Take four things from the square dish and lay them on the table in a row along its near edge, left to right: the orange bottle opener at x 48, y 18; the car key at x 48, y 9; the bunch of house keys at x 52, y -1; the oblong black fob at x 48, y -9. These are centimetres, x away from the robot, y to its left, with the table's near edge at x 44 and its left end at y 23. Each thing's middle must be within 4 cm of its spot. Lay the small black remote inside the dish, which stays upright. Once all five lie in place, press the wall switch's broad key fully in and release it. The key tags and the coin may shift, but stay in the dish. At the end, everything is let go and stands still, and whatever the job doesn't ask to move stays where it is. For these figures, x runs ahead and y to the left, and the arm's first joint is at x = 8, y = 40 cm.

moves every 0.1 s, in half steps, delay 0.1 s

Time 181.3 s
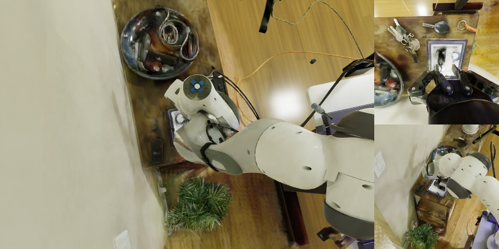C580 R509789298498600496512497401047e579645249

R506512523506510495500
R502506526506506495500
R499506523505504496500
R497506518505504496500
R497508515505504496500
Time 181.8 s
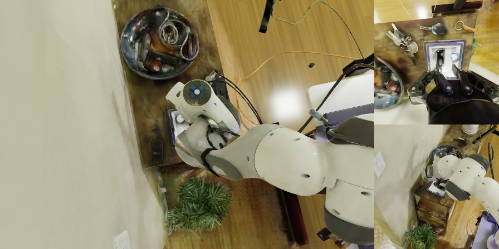C580 R511790298499600498508498400047e578646247

R496508512
R493508510
R491506506
R492504504
R494502501
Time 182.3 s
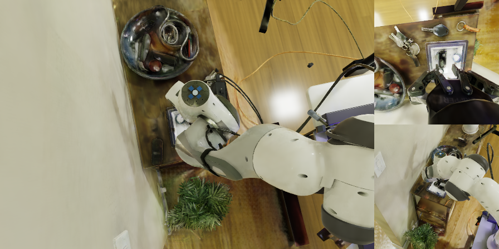C580 R511791300500600500506500400047e578647247

hold
hold
hold
R501498498
R502498497
R502498497
R502498497
R502498497
R502498497
R502498497
R502498497
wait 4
R496514502500494500500
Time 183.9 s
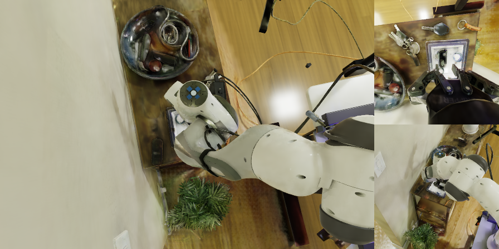C580 R510791300500600500506500400047e577648247

R494532505500488500500
R491550506500488500500
R488564506500490500500
R487566505499492502500
R484562509498494503500
R488546506499494504500
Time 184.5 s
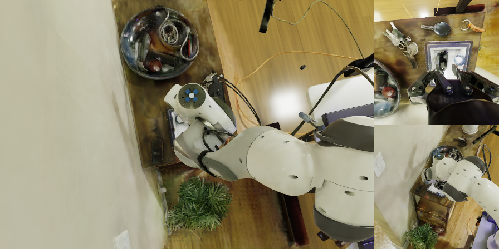C580 R511797300503600500510500400047e576651247

R491532506500496507500
R489520505500496507500
R488514504500496507500
R488512504500498507500
R488512504500498507500
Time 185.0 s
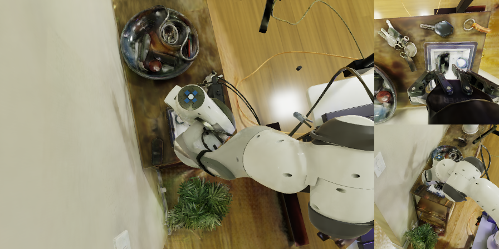C580 R511801300504600500511500401047e574654248

R488512504500498507500
R488512504500498507500
R491512503498498506500
R493510503
R495506504
R496502502
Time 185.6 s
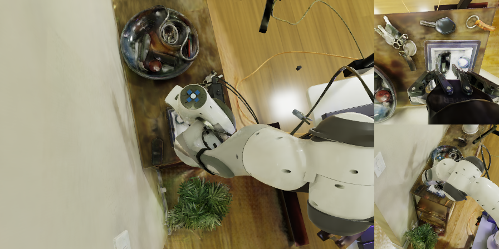C580 R510802300501600500512500401047e574655250

R496500499500500500460
R498500499500500500460
R500500500500500500460
R503500499501500498467
R503502499501500498467
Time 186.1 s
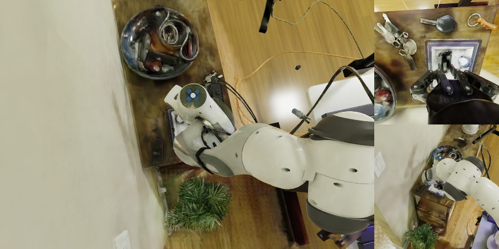C580 R510802301500600500512500401033e574655250

R503500499501500498467
R506494499
R509486497
R513468495
R520450492
R527434489
R534420487
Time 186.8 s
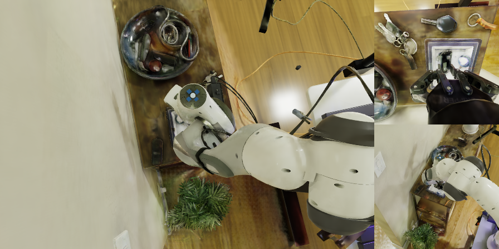C580 R509801301500600500512500401033e575654250

R537424485
R539432486
R538450487
R535464488
R531474490
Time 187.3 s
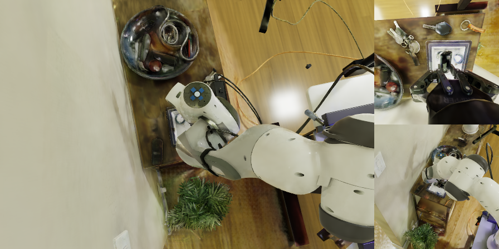C580 R511793300498600501512501401033e577648248

R528478490
R526478494
R525478493
R520478492
R515482493
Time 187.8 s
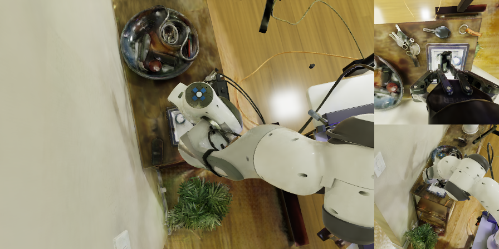C580 R513791300500600501513501401033e578646247

R509488494
R504496498
hold
R497506501
R496506502
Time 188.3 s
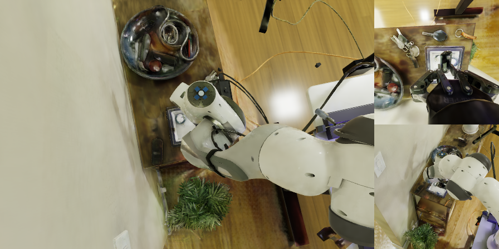C580 R515789299501600500512500401033e580643247

R496506502
R496506502
R496506502
R496506502
R496506502
R496506502
R495504504
R493504503
R493502503
R493502503
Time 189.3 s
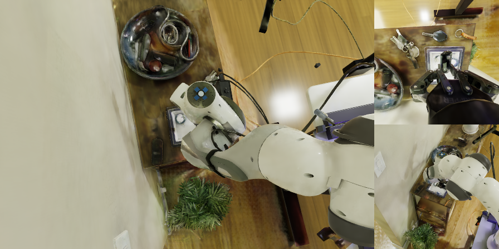C580 R515790299501600500512500401033e580643247

R496500502
hold
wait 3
R504500519
R505500538
R511502576499506502490
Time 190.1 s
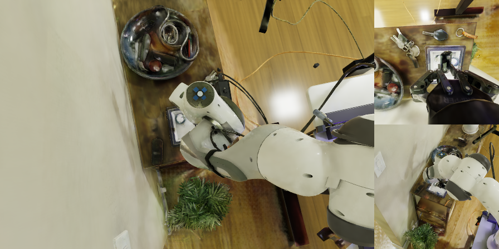C580 R514790299501600500512500401033e579644248

R517502606499510502490
R523504640499516502490
R526504656497520501490
R524506665496524499490
R521508667496524499490
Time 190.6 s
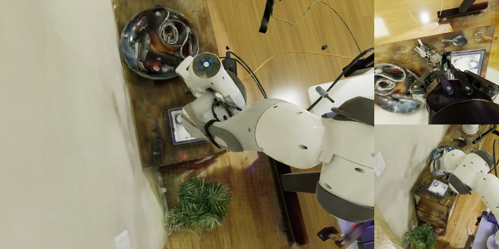C580 R519789322501600502500502400033e578647257

R515514658496522502490
R511522649496520502490
R505544613496514502490
R498562581497510501490
R489568544
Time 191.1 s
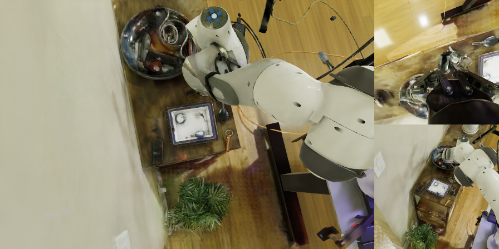C580 R525791351501600501485501401033e577655272

R484568516
R480556501
R481544496497502505490
R481526499495502507490
R484514501497502508490
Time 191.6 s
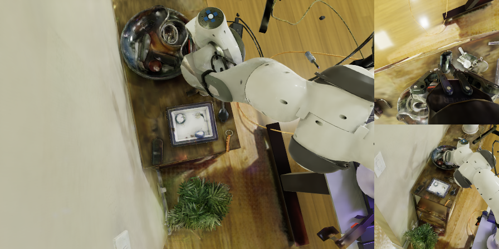C580 R525802355503600501485502401033e576665276

R486506503497502508514
R487502501498502506512
R488502499498502506512
R489502498498502506506
R491504499
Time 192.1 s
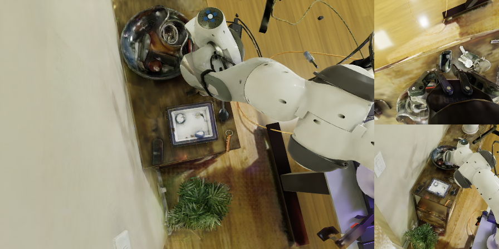C580 R524803355502600501484501401045e575666277

R494502501
hold
hold
hold
hold
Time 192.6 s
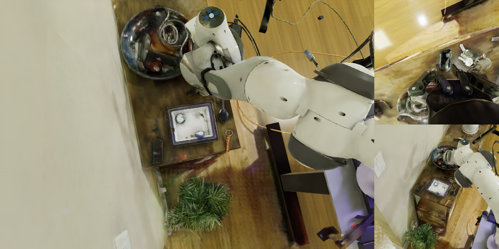C580 R523803355500600500483500402045e576667277

hold
hold
hold
hold
hold
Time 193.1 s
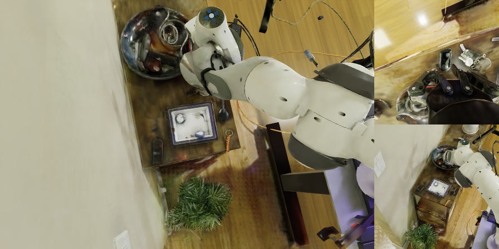C580 R523803355500600500484500401045e576666277

R505482496
R506462492
R499430470497508498505
R491400445495516497505
R470408399487540494500
R452426358482560490500
R437456335477582487500
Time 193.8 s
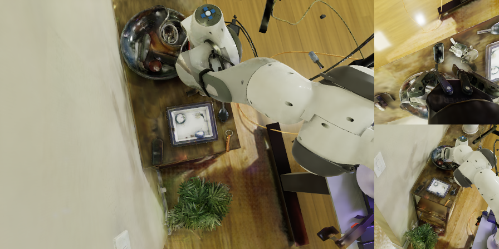C580 R517793349498600498475498403050e576661273

R433480330474594485500
R432494339474604482500
R426496350474610482500
R421498358474610482500
R415502359474610482500
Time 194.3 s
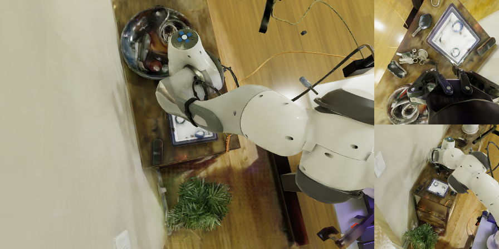C580 R501789317497598482425486435050e574658261

R417508360474600482500
R417510363475590483500
R429510381481570485500
R440510397485554487500
R456508426491536489500
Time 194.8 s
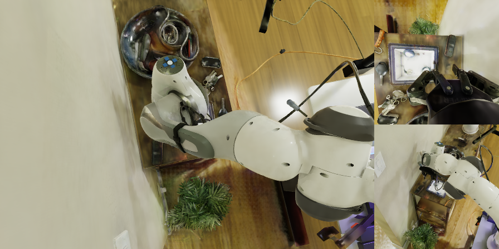C580 R485790292489595471402485487050e572661254

R469508447494522491500
R482508473498514492500
R492508487499508494500
R498506496499506494500
R501506498499506494500
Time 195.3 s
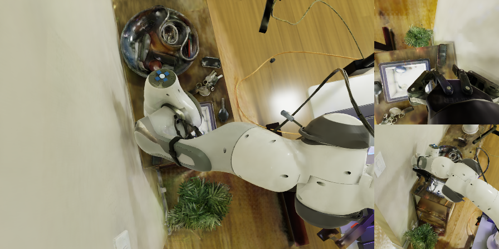C580 R480790284488594469401487498050e572663251

R501506498499506494500
R501506498499506494500
R501504498501504496500
R501502498
hold
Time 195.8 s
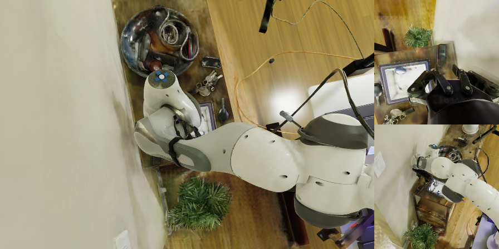C580 R479791283488594469401488500050e571664251

R504500498
R506498499
R504498501
R504498501
hold
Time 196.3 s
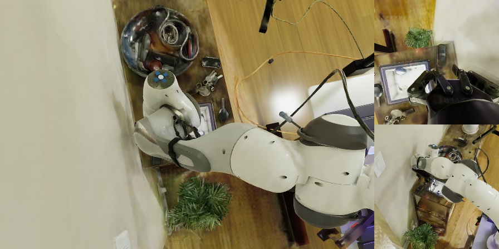C580 R479791283489594469401489501050e571664251

hold
hold
hold
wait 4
R503516492499504494500
R501532484500506490500
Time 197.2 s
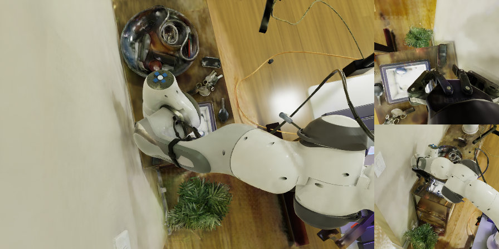C580 R480791283490595469401489500050e571664250

R499548480500506490500
R490558479499502494500
R488556482
R484550484
R486534488
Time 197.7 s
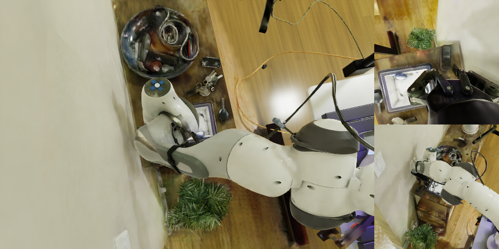C580 R481799280495595470400495502050e570669250

R485520490
R486508493
R487506494498502506500
R487506494498502506500
R487506494498502506500
R487506494498502506500
R487506494498502506500
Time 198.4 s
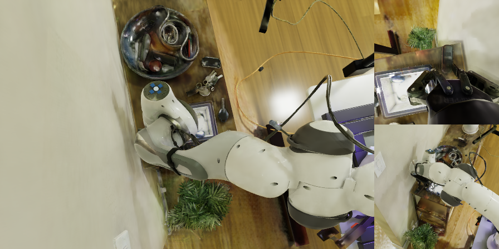C580 R482801279496595470400496502050e570672249

R486504495498504506500
R488502499
R493500503
R495498504
R498498503499500502460
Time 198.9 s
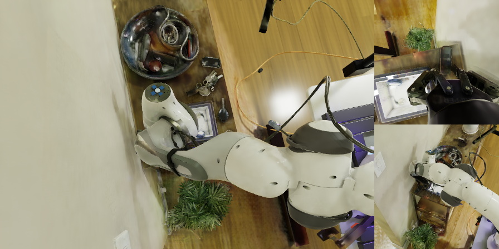C580 R480802278493595470400494504050e570672250

R497498501500498500460
R498498499500498500460
R499498497500498500464
R501500498500498500464
R501500498500498500464
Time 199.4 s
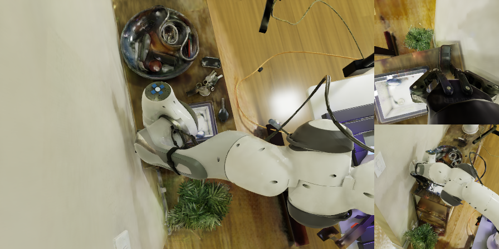C580 R480802279492595469400493504036e570672250

R506494499
R508486498
R516468499
R522450496
R528434495
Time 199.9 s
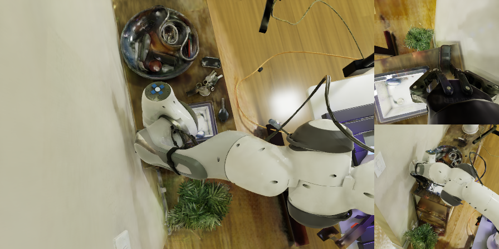C580 R479801279492595469400493503036e570672250

R536422493
R541430494
R543440493
R543460493500498493490
R539474496500498493490
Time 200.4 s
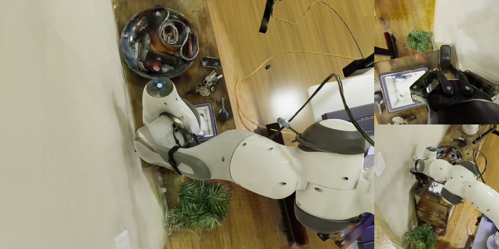C580 R480792278490594469400491504036e571664249

R537482496500498493490
R533486498502498494490
R531486497502498494490
R528484498502498494490
R524484497
